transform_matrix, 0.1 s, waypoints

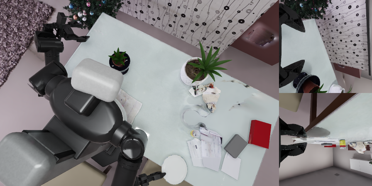R -82 -502 46, 74 -65 -18, 14 -12 98, 17. L 379 444 233, 75 -30 -59, -38 -92 -2, 92. Camera 52 -214 1199, 18 13 -97, 58 -82 0
right matrix: 0.661 0.136 0.738 -0.082 0.751 -0.118 -0.650 -0.502 -0.001 0.984 -0.180 0.046; gripper: 0.017
left matrix: 0.535 -0.383 0.753 0.379 -0.239 -0.923 -0.301 0.444 0.810 -0.019 -0.586 0.233; gripper: 0.092

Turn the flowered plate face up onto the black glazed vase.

right matrix: 0.666 0.132 0.734 -0.078 0.746 -0.116 -0.656 -0.508 -0.002 0.985 -0.175 0.066; gripper: 0.000
